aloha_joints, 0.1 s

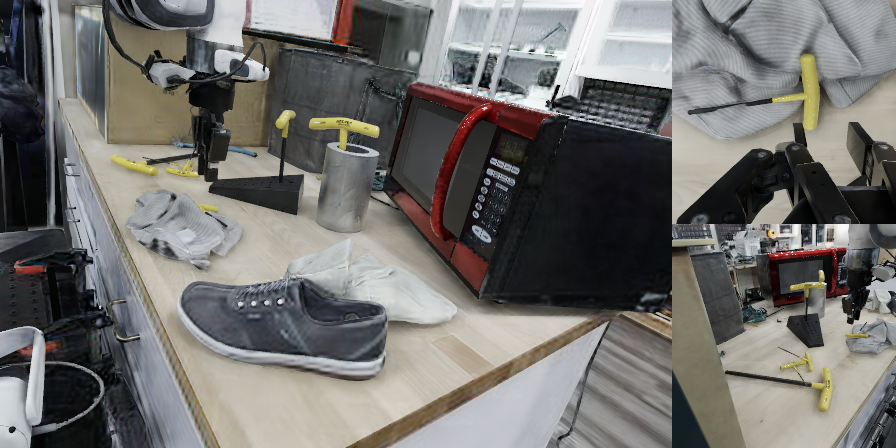R joints -6 -11 11 -152 2 140 6, 407 37 80, -2 -2 -100, 6 100 -2, 36. Camera 141 -653 306, 60 71 -37, 79 -59 17
[-0.098, -0.190, 0.200, -2.657, 0.033, 2.452, 0.105, 0.42]

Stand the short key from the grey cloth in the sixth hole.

[-0.092, -0.198, 0.193, -2.665, 0.060, 2.471, 0.065, 0.41]
